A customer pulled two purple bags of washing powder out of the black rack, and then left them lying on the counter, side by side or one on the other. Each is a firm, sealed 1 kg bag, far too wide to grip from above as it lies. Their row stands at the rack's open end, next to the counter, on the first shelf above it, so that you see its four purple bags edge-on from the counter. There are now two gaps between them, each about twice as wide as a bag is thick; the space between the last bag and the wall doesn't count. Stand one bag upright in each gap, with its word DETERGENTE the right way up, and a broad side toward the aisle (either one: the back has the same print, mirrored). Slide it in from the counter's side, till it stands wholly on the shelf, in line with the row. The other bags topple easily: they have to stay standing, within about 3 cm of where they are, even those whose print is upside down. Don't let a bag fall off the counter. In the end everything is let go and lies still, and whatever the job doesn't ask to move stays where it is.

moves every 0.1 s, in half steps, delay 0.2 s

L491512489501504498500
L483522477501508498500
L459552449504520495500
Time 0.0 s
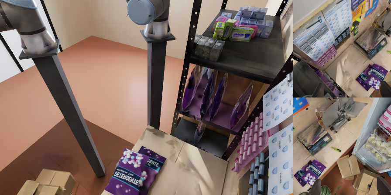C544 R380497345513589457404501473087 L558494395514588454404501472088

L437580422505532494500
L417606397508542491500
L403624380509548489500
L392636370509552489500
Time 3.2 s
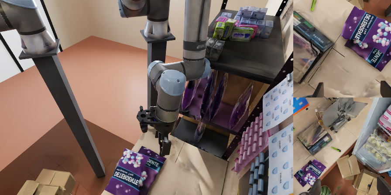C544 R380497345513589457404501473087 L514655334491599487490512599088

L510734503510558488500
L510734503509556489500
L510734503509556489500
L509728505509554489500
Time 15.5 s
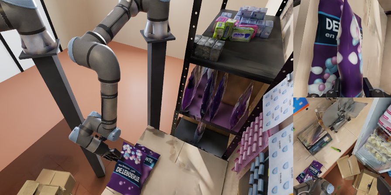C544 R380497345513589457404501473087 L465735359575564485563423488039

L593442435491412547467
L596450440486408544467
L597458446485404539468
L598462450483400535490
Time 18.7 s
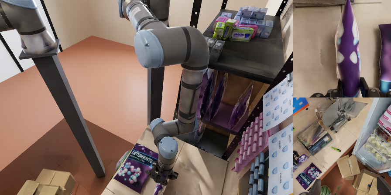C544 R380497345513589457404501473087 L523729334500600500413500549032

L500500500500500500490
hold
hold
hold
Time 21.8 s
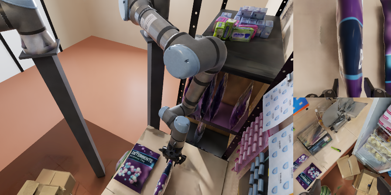C544 R380497345513589457404501473087 L536735356490598482412500548040

L496504507500500500480
L498504506500500500486
L498504506500500500488
L498504506502500501489
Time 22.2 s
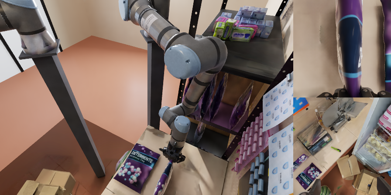C544 R380497345513589457404501473087 L536736356490598481412500548013

L498504506502500501489
L498504506
L499502504
L497502503
L497502503
L497502503
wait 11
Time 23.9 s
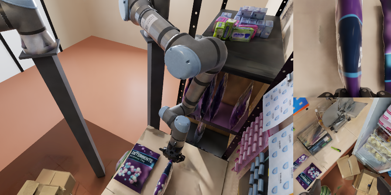C544 R380497345513589457404501473087 L536736356489598481412500548011

hold
L499490502507500495490
L499478502514500493490
L500446503530500484490
L500416500544500477490
L502388494556500469490
L501372496565500464490
L501366496572500459490
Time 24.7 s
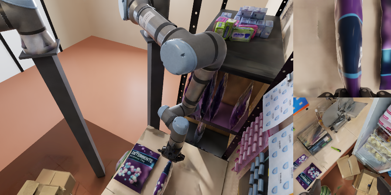C544 R380497345513589457404501473087 L535732358494600492412499548011

L501366496573502458490
L502374494575502456490
L502382491575502456490
L502398491575502456490
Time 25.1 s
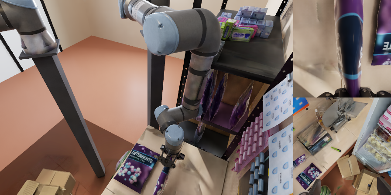C544 R380497345513589457404501473087 L535718358509597522412498547011

L501410490576502455490
L501420490576502455490
L501426490578502456490
L505420491572502459490
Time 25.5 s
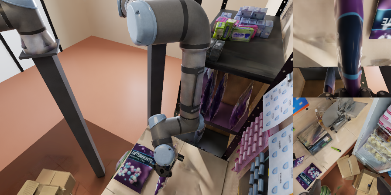C544 R380497345513589457404501473087 L536706358526582551412498547011

L510410488568504461490
L533382481553504469490
L554358478540504479490
L573336470526502485490
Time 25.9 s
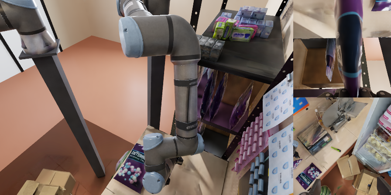C544 R380497345513589457404501473087 L536697357538557573412499547011

L587322469518502489490
L598310463512500492490
L602306464509500492490
L604312474508500494490
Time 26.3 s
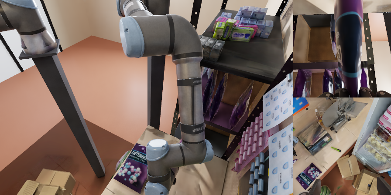C544 R380497345513589457404501473087 L544680355543543579412499548011

L608316479508500494490
L613328492511502494490
L615338501511502494490
L622352515512502492490
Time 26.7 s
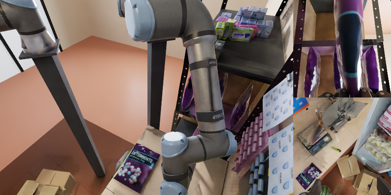C544 R380497345513589457404501473087 L556658352543539581412499547011

L627364527513500490490
L627376536513500490490
L628386542513500490490
L606406536512500492490
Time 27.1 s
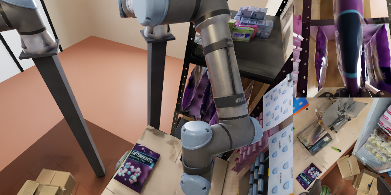C544 R380497345513589457404501473087 L570641353545533583412499548011

L586424529510500495490
L557448520505500497490
L536464510
L520478504
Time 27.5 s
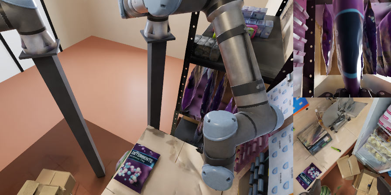C544 R380497345513589457404501473087 L584630358546527585412499548011

L510484501
L505488497
L503490497
L501492496
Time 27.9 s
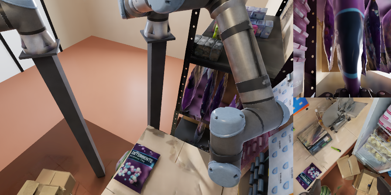C544 R380497345513589457404501473087 L587628360546526585412499547011

L500494497
hold
hold
hold
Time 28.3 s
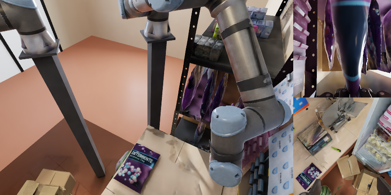C544 R380497345513589457404501473087 L587626359546526585412499548010

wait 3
L500504500496500502492
L500506500489500506492
L500506500484500510492
L501506498478500513492
L503506500475500513492
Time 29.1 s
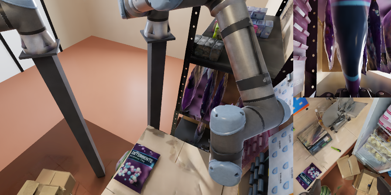C544 R380497345513589457404501473087 L587627359546528584412499548009

L503506500473500513492
L501506498471500515492
L501506498470500516492
L501506498470500516492
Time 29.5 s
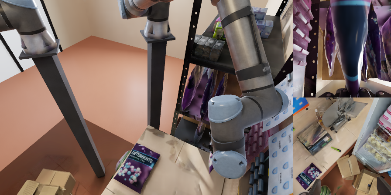C544 R380497345513589457404501473087 L587628359544538581412499548009

L501506498471500515492
L501506498471500515492
L501506498477500512492
L501504498481500510492
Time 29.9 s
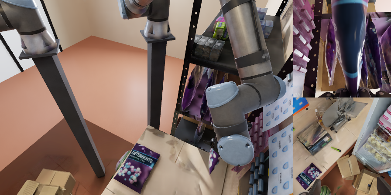C544 R380497345513589457404501473087 L586629359541551576412499548009

L503502500488500508492
L503502500493500505492
hold
hold
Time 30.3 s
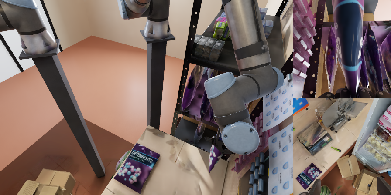C544 R380497345513589457404501473087 L586629359538559571412499548008

hold
hold
hold
hold
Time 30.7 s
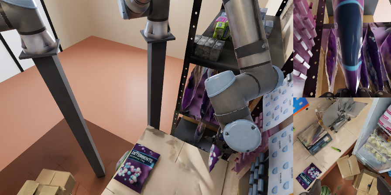C544 R380497345513589457404501473087 L587629359538560570412499548008

hold
L490506494500502500493
L481514489500506500493
L456534475500512500493
L432554463500518500493
L409572453500524500493
L394584443500528500493
L383592439500532500493
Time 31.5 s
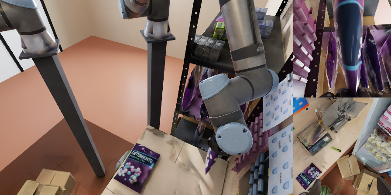C544 R380497345513589457404501473087 L583632356541560569414499551008

L379596438500532500493
L378598437499534502493
L376598435499534502493
L376598435499534502493
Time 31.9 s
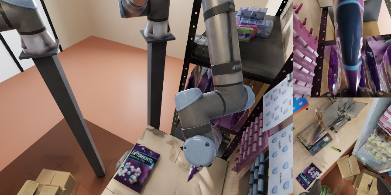C544 R380497345513589457404501473087 L569642349549560563421499561008

L375598437500534500493
L375598437500534500493
L375598437500534500493
L375598437500534500493
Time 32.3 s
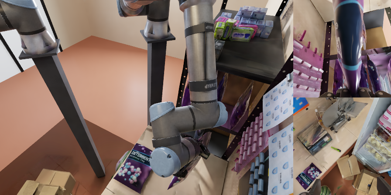C544 R380497345513589457404501473087 L555653341557561555430500572008

L375600437500532500493
L375600437500532500493
L375600437502532501493
L375598437502534501493
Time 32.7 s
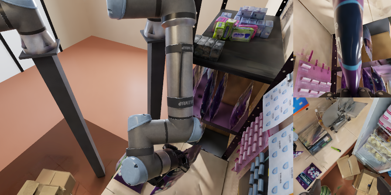C544 R380497345513589457404501473087 L540665333564561547441500581008

L375598437502534501493
L384598442499532502493
L393600447499530502493
L420602461499522502493
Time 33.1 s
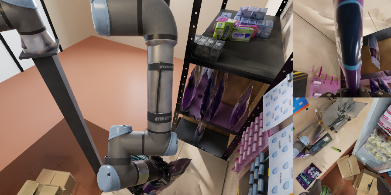C544 R380497345513589457404501473087 L525676325569561538452499588008

L446602474499518502493
L477600490499512504493
L503596503498506506493
L532580515495504512493
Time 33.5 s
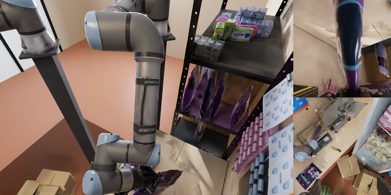C544 R380497345513589457404501473087 L515687320572562530462500592008

L556564524494502516493
L573550531493500520493
L582540539493500523493
L588530536491500526493
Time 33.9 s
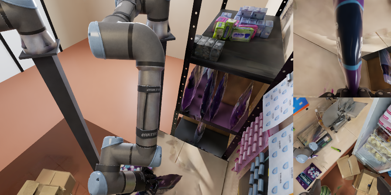C544 R380497345513589457404501473087 L518697320570565528464500593008

L589526534489500528493
L591530536487500534493
L591534536485500539493
L591540536482500545493
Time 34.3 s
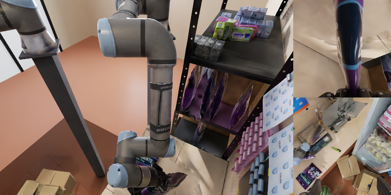C544 R380497345513589457404501473087 L528701325563573526463499593008

L589546537479502548493
L586550535479502548493
L585554533481502547493
L583558532481502544493
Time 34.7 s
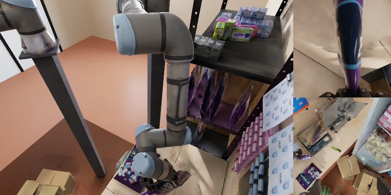C544 R380497345513589457404501473087 L539706329549585521463499593008

L582562531481500544493
L578568533482500542493
L573576534482500542493
L565576532485500539494
